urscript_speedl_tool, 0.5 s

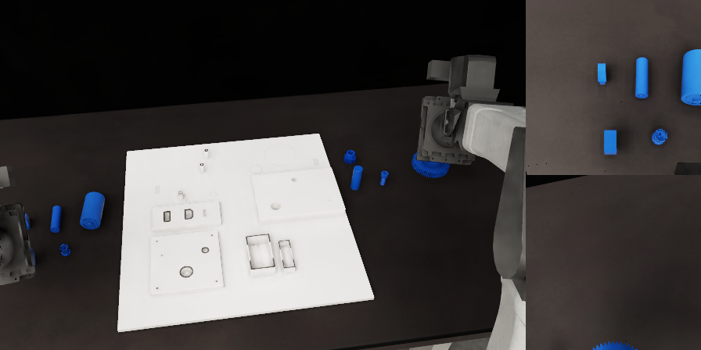R 293 615 647, 8 68 73, 99 1 -12, 30. L -353 638 435, -19 70 69, 97 0 26, 29. Camera 706, 0 71 70, 100 0 0

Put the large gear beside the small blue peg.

speedl(in_tool([-0.045, -0.001, 0.041, 0.00, 0.01, 0.00]), a=5) # right
rq_move(255) # right
speedl(in_tool([0.000, 0.000, 0.000, 0.00, 0.00, 0.00]), a=5) # left
rq_move(154) # left
